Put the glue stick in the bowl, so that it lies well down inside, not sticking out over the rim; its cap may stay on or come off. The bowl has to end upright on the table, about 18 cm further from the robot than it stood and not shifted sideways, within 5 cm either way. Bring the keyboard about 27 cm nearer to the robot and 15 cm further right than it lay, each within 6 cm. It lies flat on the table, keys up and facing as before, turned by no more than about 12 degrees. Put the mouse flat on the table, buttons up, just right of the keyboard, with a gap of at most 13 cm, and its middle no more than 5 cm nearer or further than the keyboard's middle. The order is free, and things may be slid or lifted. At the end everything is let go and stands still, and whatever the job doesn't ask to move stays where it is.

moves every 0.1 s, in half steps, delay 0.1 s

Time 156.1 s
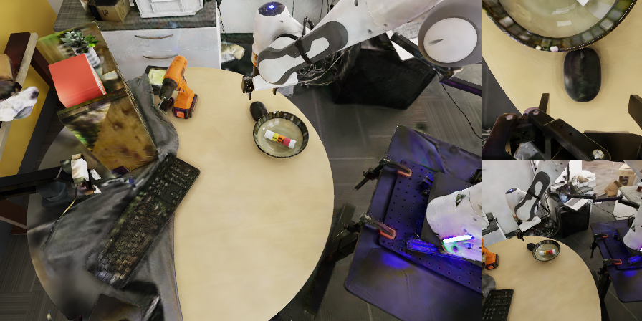C563 R518709420500600500402500479087e593579356

R490504506
R494498506
R500496504
R503496501
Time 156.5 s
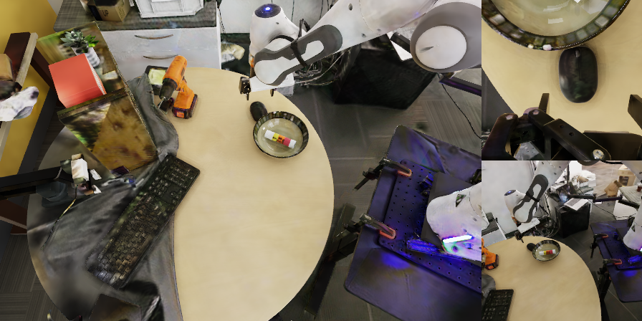C563 R516711421500600500402500479087e592581356

R504496500
R503498498
R503498498
R503498498
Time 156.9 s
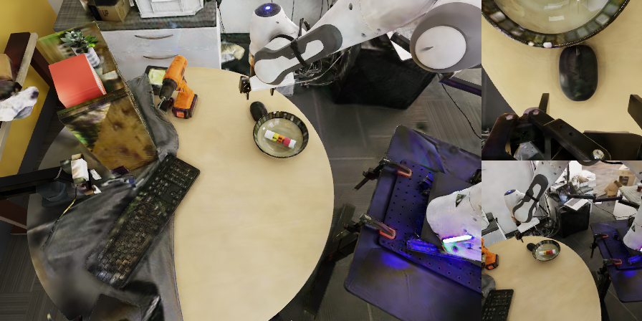C563 R516711421500600500402500479087e592581356

R503498498
R503498498
R503498498
R503498498
R504518495500496500500
R504540495500494500500
R502570496500490500500
R499596498501488502500
